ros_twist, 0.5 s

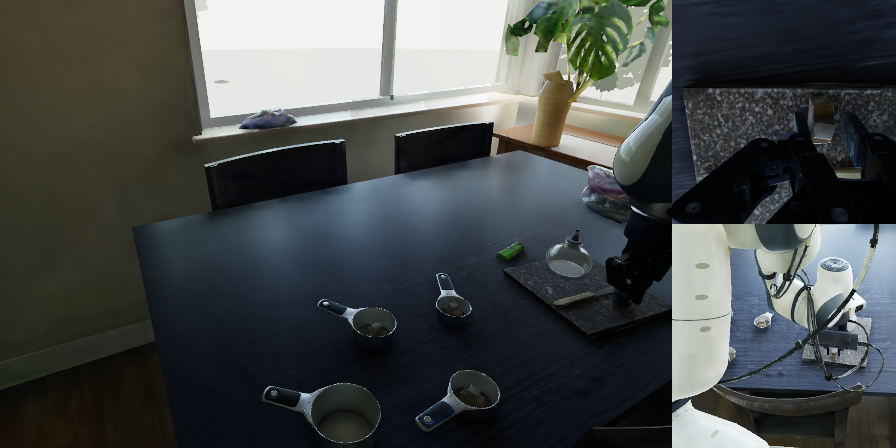R 464 -204 46, -1 0 -100, 15 99 0, 29. Camera 186 513 483, 79 -42 -45, -47 -88 0

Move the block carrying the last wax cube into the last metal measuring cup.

twist: {linear: {x: 0.002, y: -0.002, z: -0.021}, angular: {x: 0.00, y: 0.00, z: 0.01}}
gripper: {position: 0.028}
